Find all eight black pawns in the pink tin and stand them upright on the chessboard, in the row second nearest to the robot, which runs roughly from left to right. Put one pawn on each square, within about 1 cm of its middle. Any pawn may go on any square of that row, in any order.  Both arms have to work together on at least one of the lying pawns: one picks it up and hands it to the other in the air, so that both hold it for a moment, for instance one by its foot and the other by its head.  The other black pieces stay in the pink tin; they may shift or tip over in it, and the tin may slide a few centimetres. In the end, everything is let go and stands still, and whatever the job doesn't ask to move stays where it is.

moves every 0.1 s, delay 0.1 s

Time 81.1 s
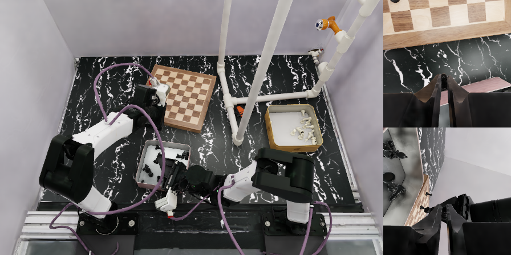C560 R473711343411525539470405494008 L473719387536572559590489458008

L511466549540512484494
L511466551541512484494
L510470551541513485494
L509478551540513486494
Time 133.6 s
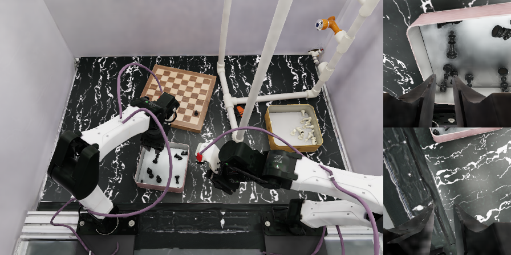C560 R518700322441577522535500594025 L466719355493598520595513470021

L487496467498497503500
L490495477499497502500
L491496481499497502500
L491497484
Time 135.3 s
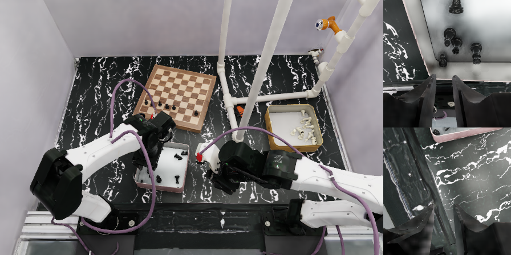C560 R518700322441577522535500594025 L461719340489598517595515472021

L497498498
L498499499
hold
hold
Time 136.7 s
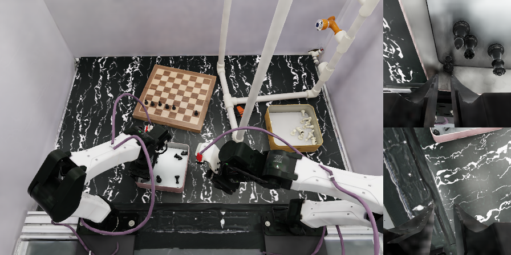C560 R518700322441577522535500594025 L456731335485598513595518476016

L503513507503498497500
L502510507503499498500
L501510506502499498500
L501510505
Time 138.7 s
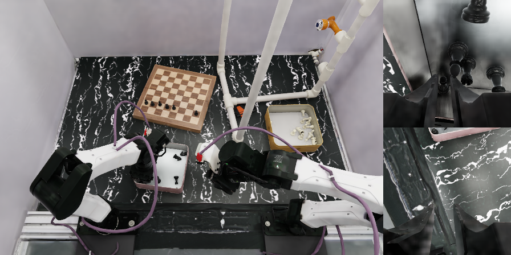C560 R518700322441577522535500594025 L456737336487598516596516478016

L500499499500500500485
L500499499500500500491
L500499499500500500494
L500499499500500500494
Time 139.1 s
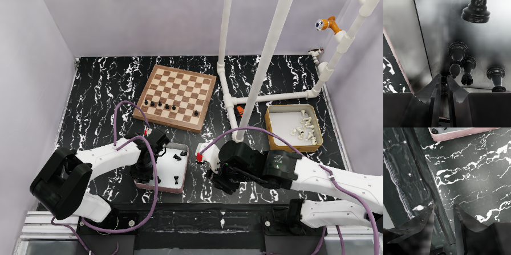C560 R518700322441577522535500594025 L456737336487598516596516478008

L500499499500500500494
L500499499
L500500499
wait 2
L504488503
L508476507
L516458515
L523444524503500498494
L527446534509503495494
L524456537512505493494
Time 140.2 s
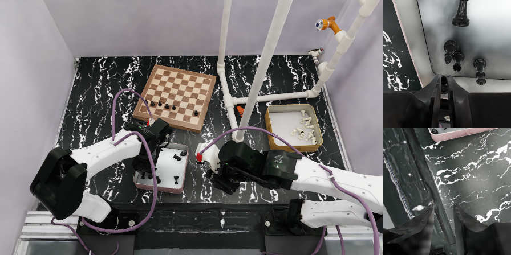C560 R518700322441577522535500594025 L462723343491597521597513478008

L520472539515507492494
L519478544518509491494
L517483539517507492494
L520482546521507489494
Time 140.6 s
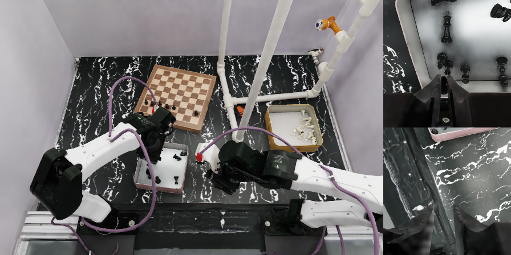C560 R518700322441577522535500594025 L467718351499595530596510473008

L522482550524508487494
L523482555527509484494
L523485554528510484494
L524486552528511483494
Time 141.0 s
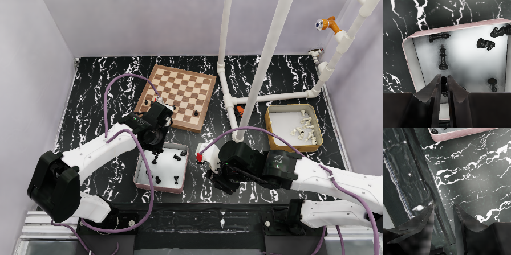C560 R518700322441577522535500594025 L470716360509589544595506469008

L526484552529512482494
L527481553530512481494
L528477554531512481494
L529474555532513481494
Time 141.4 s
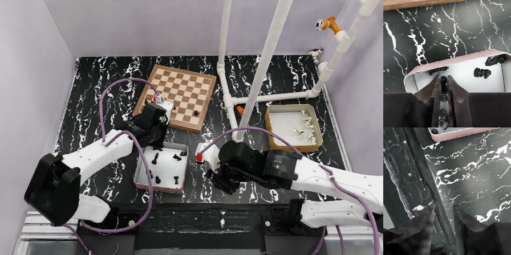C560 R518700322441577522535500594025 L474718371525576560592501461008

L529472555533513480494
L529473556533513481494
L529475556532513481494
L531473558533513481494
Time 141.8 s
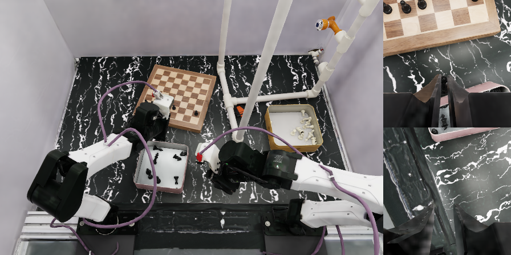C560 R518700322441577522535500594025 L479718383541557571588497452008

L531469560534513481494
L525468546529511484494
L525468545528511485494
L525468546529510485494
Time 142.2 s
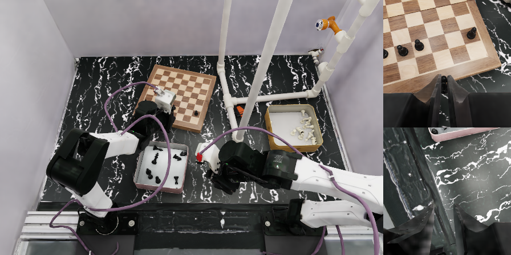C560 R518700322441577522535500594025 L485719395553539576583495445008

L523472546527509486494
L520481541525508488494
L516478534524507489494
L514478529523506490494
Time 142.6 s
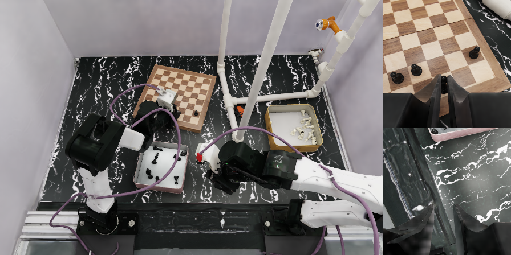C560 R518700322441577522535500594025 L489724403559526576580495440008

L511481525520505491494
L509477521518504492494
L507480517515503494494
L505483513512502495494
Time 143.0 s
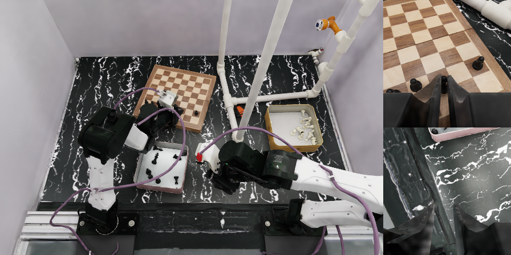C560 R518700322441577522535500594025 L491726407562517576578496437008

L505486512511502496494
L504489511510502497494
L504492510509502497494
L503495509507502497494
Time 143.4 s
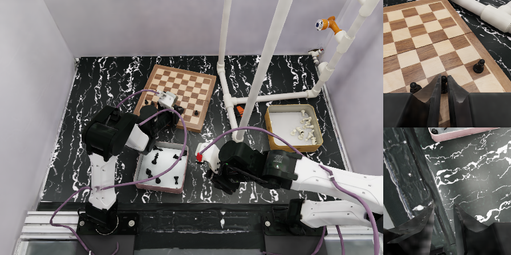C560 R518700322441577522535500594025 L492726408563513577577497437008

L503497509506501498494
L502497508505501498494
L502497508504501499494
L502497508504501499494
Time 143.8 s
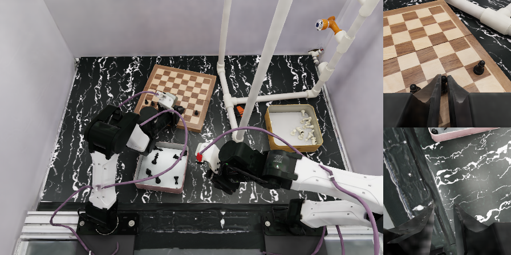C560 R518700322441577522535500594025 L492726408564510577577498436008

L502497507503501499494
L502497507503501499494
L501497507503501499494
L501497506503501499494
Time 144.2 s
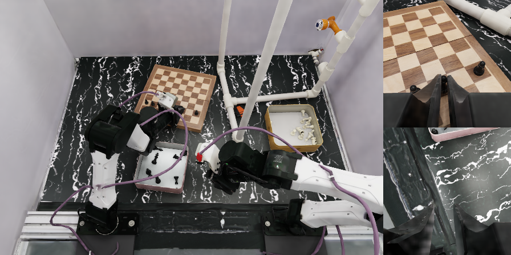C560 R518700322441577522535500594025 L492726409564509576577498436008

L500497504
L500497502
L500497501
L500497501
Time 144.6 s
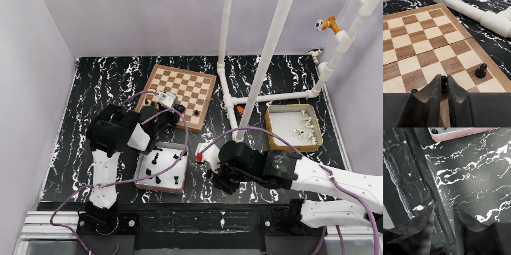C560 R518700322441577522535500594025 L493726410564508576576499435008

L500497501
L500497501
L500497501
L500497501
L500497501
L500497501
L500498501
L500498501
L500498501501500500515
L500498500501500500515
L500498500500500500513
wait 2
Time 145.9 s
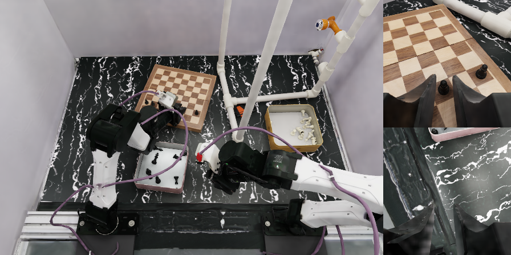C560 R518700322441577522535500594025 L493726410564508576576499435021

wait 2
L500487500
L500475500
L499463488495499502500
L498454477490497503500
L497465463483496505500
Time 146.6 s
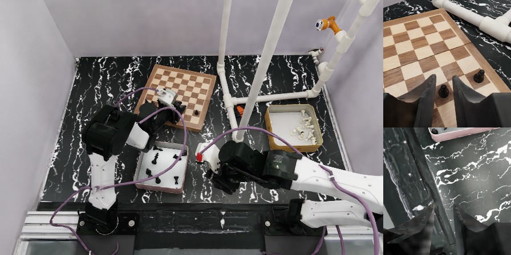C560 R518700322441577522535500594025 L492715410564508577577499436021

L497491450475495508500
L498522455473496508500
L496541454468495510500
L492544453466494511500
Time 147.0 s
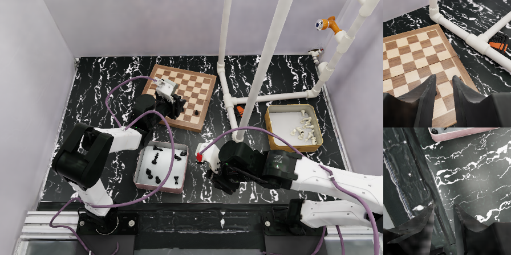C560 R518700322441577522535500594025 L493704400562518576578495438021

L492538449465493511500
L493526447467493510500
L493522450467493510500
L492521454467492510500
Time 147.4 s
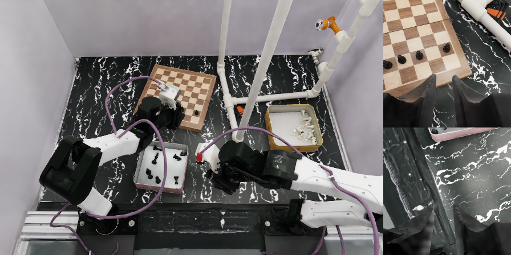C560 R518700322441577522535500594025 L492710387555543571582487444021

L492518456467492511500
L491518454467492511500
L491517453468492511500
L490516451468492511500
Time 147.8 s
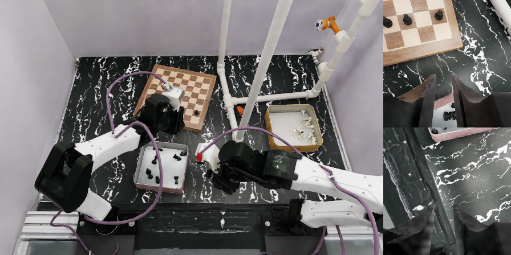C560 R518700322441577522535500594025 L491712378548565559586480453021

L489516450468492511500
L490515450468492511500
L489517448468492512500
L489520446467493513500
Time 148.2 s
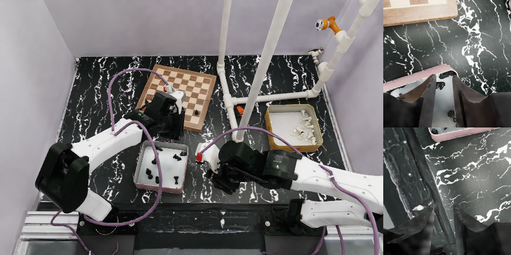C560 R518700322441577522535500594025 L491712370541578547589476462021

L488521442466493513500
L488519440467493513500
L490516440469493512500
L491513443472494510500
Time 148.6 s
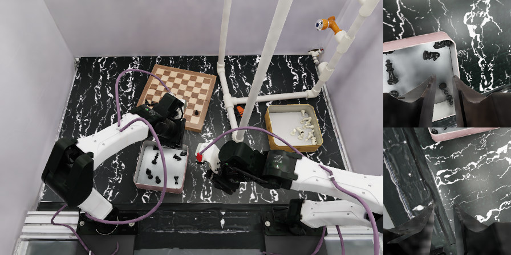C560 R518700322441577522535500594025 L489716356529592525594477474021

L492510449476495509500
L492508458480496507500
L493507464483497507500
L494506468485497506500
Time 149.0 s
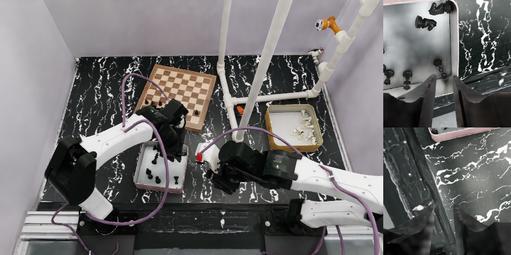C560 R518700322441577522535500594025 L488717347524596511596478481021

L494506471487498506500
L495505472488498505500
L494505474488498505500
L494505474488498506500
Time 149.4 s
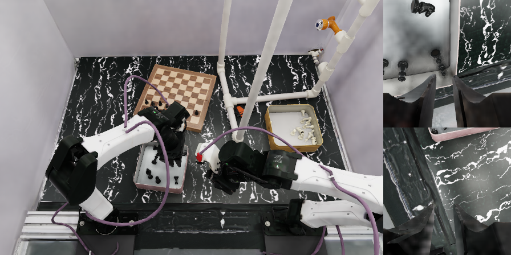C560 R518700322441577522535500594025 L488718343523597507596478483021

L493506473488498506500
L493506475489499506500
L493505478491499505500
L492506481492499505500
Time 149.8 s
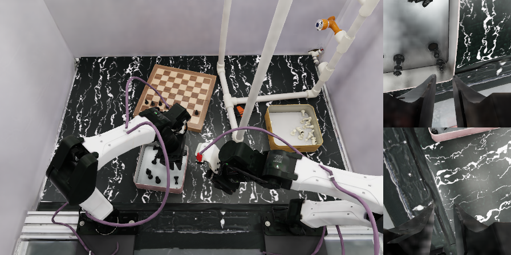C560 R518700322441577522535500594025 L488718341522597503597479485021

L492506482492500505500
L492506482492500505500
L492506482492500505500
L492505484493500505500
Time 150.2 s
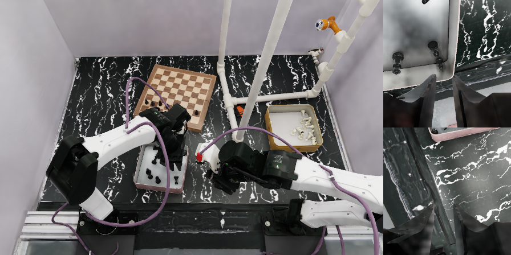C560 R518700322441577522535500594025 L488718339521598501597479486021

L493505488495500504500
L494505492496500503500
L496504496
L499502499
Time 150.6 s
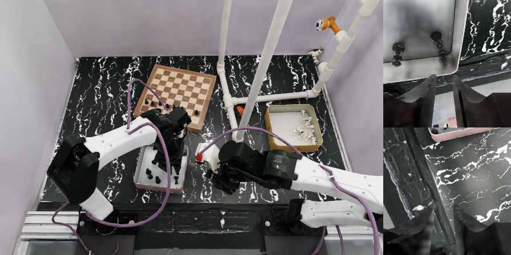C560 R518700322441577522535500594025 L486719336518598497597482487021

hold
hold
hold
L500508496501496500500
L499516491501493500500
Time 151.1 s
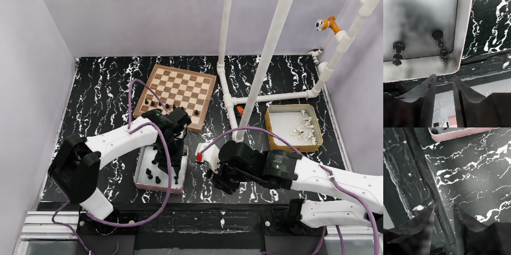C560 R518700322441577522535500594025 L486720336517598495598482488021

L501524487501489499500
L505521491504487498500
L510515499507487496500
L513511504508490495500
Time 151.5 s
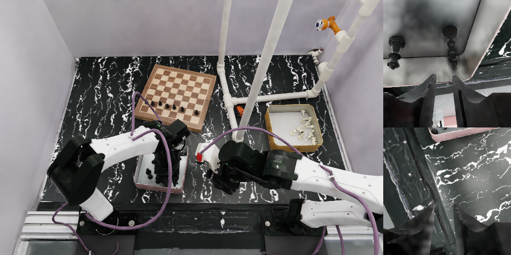C560 R518700322441577522535500594025 L484729328513599492599486497021

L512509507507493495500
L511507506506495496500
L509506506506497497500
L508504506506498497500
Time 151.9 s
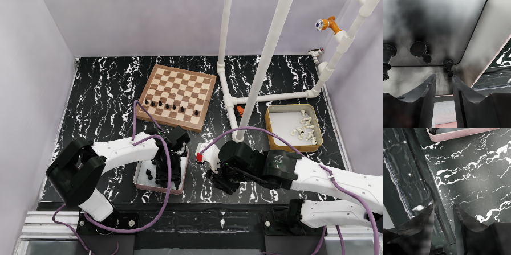C560 R518700322441577522535500594025 L485732328516599495599484502021

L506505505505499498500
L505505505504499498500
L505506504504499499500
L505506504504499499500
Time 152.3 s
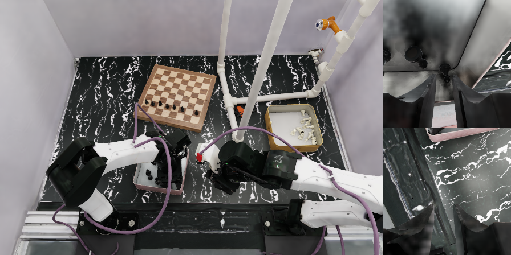C560 R518700322441577522535500594025 L486734327517598496598483503021

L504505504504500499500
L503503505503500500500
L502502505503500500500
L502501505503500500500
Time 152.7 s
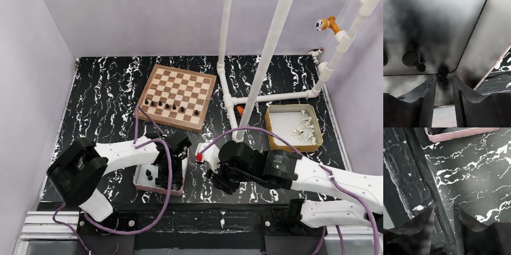C560 R518700322441577522535500594025 L487735327518598497598483503021

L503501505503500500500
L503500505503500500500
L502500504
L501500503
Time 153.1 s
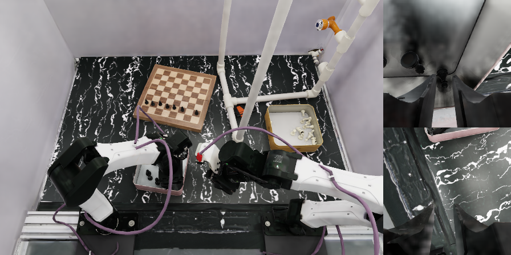C560 R518700322441577522535500594025 L487735328518598498598482502021

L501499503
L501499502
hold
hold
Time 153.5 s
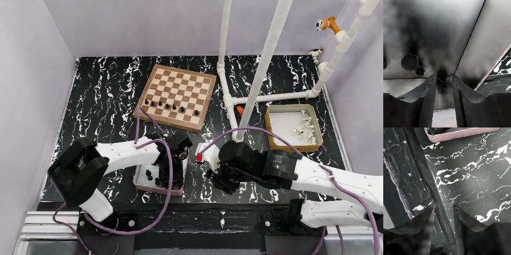C560 R518700322441577522535500594025 L487735328517598499598483502021

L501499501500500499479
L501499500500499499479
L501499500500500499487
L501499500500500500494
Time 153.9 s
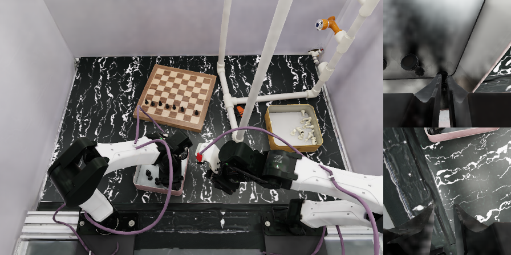C560 R518700322441577522535500594025 L487735328518598499598482502007

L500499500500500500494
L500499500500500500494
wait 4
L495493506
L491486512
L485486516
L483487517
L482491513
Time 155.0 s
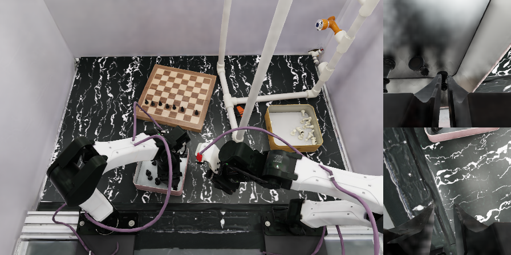C560 R518700322441577522535500594025 L485733332517599500598483505007

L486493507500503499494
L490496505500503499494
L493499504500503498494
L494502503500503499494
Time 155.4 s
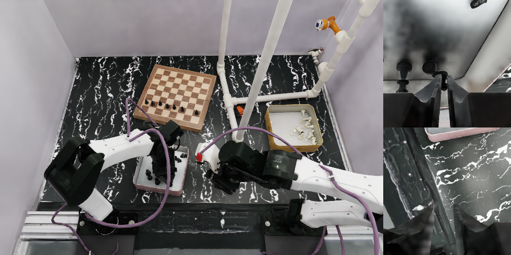C560 R518700322441577522535500594025 L482733334517599500598483504007

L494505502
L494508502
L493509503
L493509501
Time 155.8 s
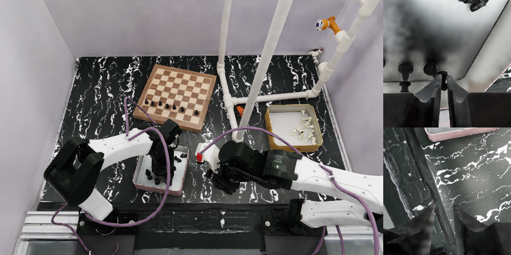C560 R518700322441577522535500594025 L481733336518598500598482503007

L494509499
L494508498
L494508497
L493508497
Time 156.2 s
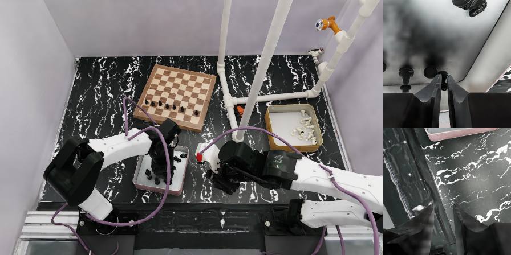C560 R518700322441577522535500594025 L481733336519598501598481503007

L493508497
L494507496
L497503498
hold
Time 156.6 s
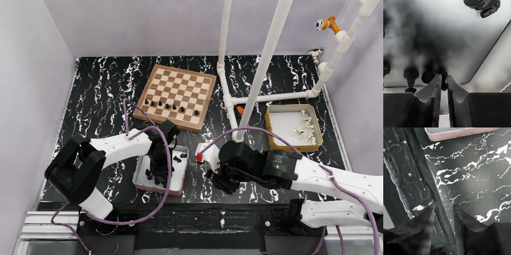C560 R518700322441577522535500594025 L479735335517599499599483502007

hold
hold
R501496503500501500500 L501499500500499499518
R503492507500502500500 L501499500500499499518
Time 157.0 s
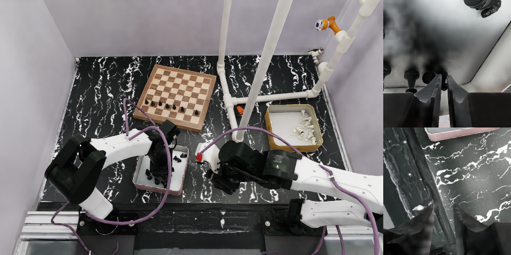C560 R518700322441577522535500594025 L479735335517598499598483502008

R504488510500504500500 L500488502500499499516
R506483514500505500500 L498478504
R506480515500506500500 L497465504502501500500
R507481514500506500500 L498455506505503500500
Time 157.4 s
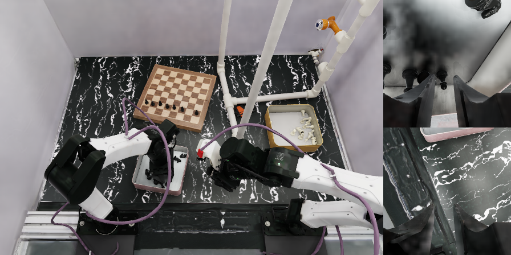C560 R519697325441577525539500592025 L479733336517599498599483503024

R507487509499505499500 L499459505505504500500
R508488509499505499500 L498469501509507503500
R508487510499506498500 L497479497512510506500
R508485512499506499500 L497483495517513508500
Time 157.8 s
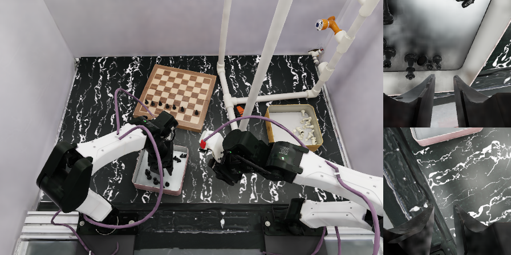C560 R520693327442577527542500591025 L479724338517598505599483498024

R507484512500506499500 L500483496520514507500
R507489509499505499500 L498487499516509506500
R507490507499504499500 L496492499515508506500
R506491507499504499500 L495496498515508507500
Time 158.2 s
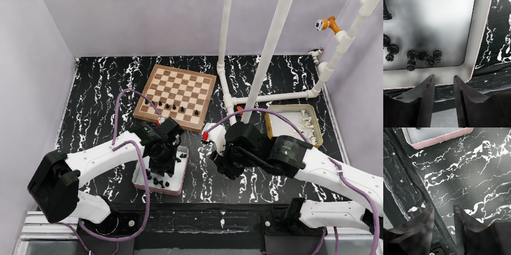C560 R521690330443577530547500588025 L480720336515597518598487483024

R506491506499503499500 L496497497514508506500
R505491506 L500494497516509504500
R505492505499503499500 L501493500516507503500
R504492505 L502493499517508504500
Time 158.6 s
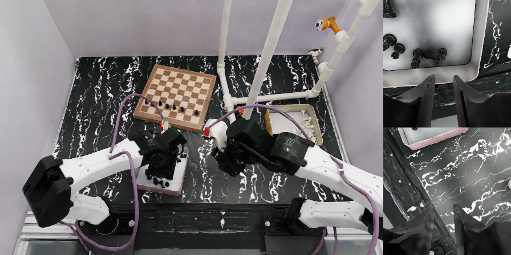C560 R522688332444577532549500587025 L479720333512596527596495473024

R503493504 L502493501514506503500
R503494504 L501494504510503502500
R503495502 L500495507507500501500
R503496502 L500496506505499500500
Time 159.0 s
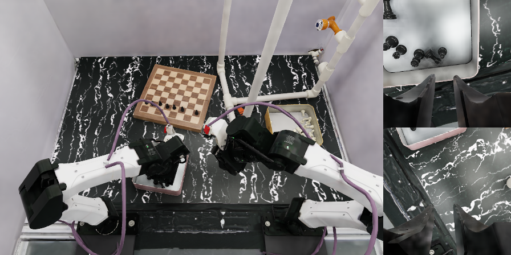C560 R523688332445577532550500587025 L479719332512593534595500467024

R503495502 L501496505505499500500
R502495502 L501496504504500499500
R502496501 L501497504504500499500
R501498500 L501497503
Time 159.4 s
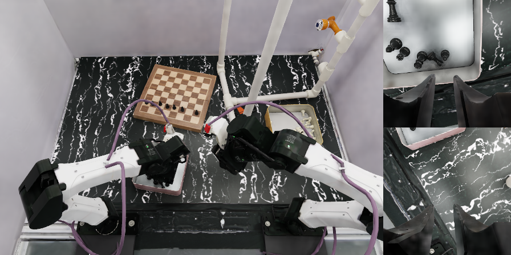C560 R523686333445577532550500586025 L479719333512592536595501468024

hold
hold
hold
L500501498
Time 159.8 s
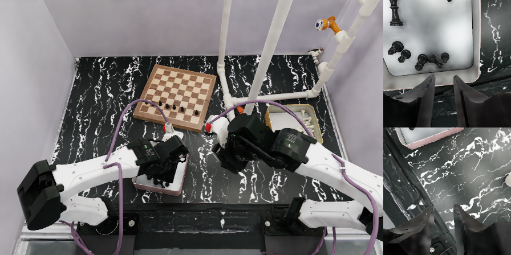C560 R523686333446578532551500586025 L479718334512592538595501468024

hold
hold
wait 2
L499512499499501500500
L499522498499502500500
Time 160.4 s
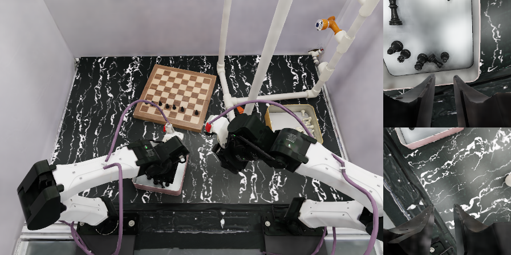C560 R523686333446578532551500586025 L479719334512592538595501468024

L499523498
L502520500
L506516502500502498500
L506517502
